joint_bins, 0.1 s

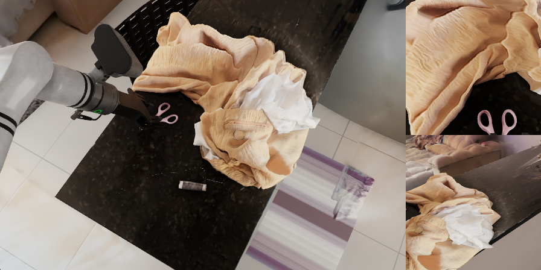R joints -39 58 2 -124 -50 -90 186, 233 -323 216, 76 21 -61, 27 -96 0, 62. L joints 88 66 -15 38 33 71 -123, 494 91 52, 18 -46 -87, -93 -37 0, 31. Camera 125 47 738, 40 -7 -91, -17 -98 0

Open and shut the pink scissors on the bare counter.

128 128 128 128 128 128 128 255 128 128 128 127 128 128 130 126
